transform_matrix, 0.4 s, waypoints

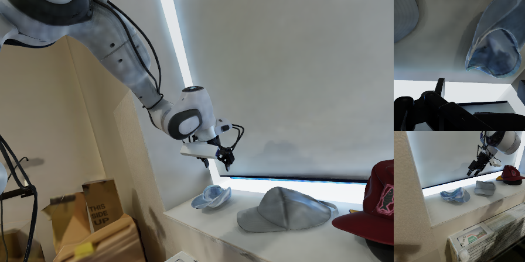R 675 -22 182, 45 27 -85, -4 96 28, 87. Camera 36 -453 323, 80 60 3, 59 -76 -27
matrix: -0.895 -0.036 0.445 0.675 0.094 0.959 0.267 -0.022 -0.437 0.281 -0.855 0.182; gripper: 0.087

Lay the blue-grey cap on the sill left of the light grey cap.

matrix: -0.900 -0.039 0.434 0.673 0.090 0.958 0.272 -0.020 -0.427 0.284 -0.859 0.185
